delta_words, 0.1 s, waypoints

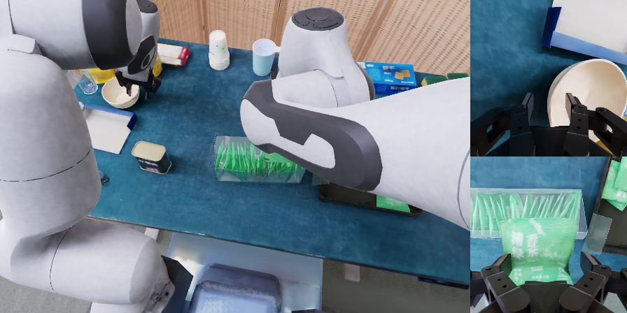R 116 598 345, 2 100 -3, 100 -2 -1, 85. L -316 764 641, -31 95 0, -95 -31 1, 42. Camera 810, 0 88 47, 100 0 0

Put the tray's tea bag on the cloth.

R down 1 near 6 tipaway 2 tipleft 1 close 1 L down 2 away 1 tipaway 1
